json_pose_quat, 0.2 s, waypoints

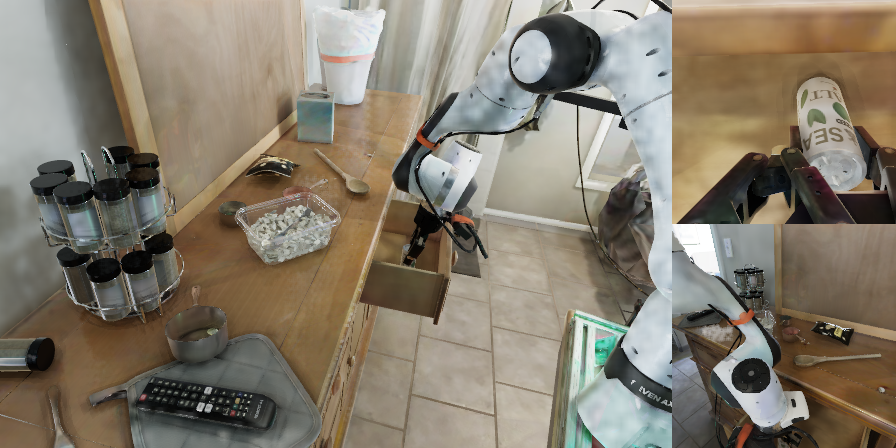R 482 -362 -184, 24 6 -97, -23 97 1, 41. Camera 235 601 516, 37 -76 -53, -88 -47 5
{"arm": {"position": [0.482, -0.362, -0.184], "rotation": [0.125, -0.113, 0.986, 0.017], "gripper": 0.041}}

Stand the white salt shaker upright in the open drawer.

{"arm": {"position": [0.483, -0.364, -0.188], "rotation": [0.129, -0.112, 0.985, 0.015], "gripper": 0.001}}
